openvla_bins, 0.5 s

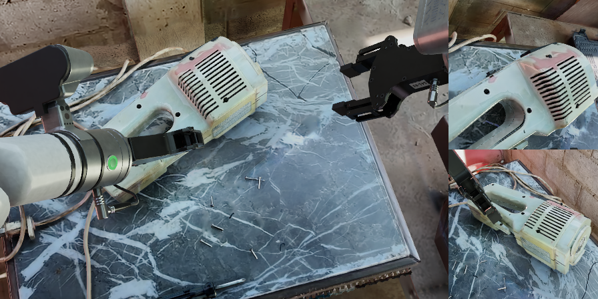R 143 -70 716, -59 15 79, 24 -90 36, 45. L -41 -8 742, 49 -9 87, 83 -23 -50, 15. Camera 790, 0 -38 -93

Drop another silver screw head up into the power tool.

128 128 128 128 128 128 189 129 154 131 75 94 91 63
